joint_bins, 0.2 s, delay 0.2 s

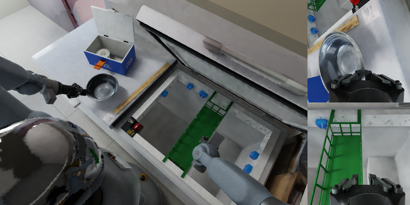R joints -123 -48 60 118 137 10 41, 506 -208 -5, 58 1 -82, 2 -100 0, 24. L joints 56 49 46 -122 9 -20 -32, 253 471 75, 60 -22 -77, -72 26 -64, 9. Camera 117 -136 883, 36 31 -88, 65 -76 0

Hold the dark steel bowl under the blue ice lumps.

128 128 128 128 128 128 128 60 128 127 128 129 128 128 128 0
